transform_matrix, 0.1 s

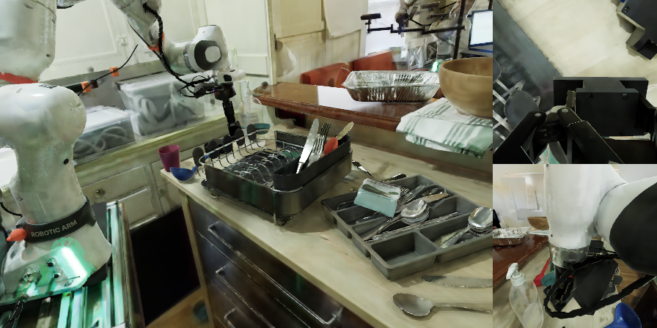R 523 373 123, 8 -5 -100, 28 96 -3, 55. Camera 182 -657 484, 31 85 -43, 92 -39 -10
matrix: -0.958 0.276 0.077 0.523 0.273 0.961 -0.049 0.373 -0.088 -0.026 -0.996 0.123; gripper: 0.055

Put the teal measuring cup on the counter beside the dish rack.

matrix: -0.943 0.321 0.085 0.531 0.320 0.947 -0.027 0.385 -0.089 0.002 -0.996 0.080; gripper: 0.015
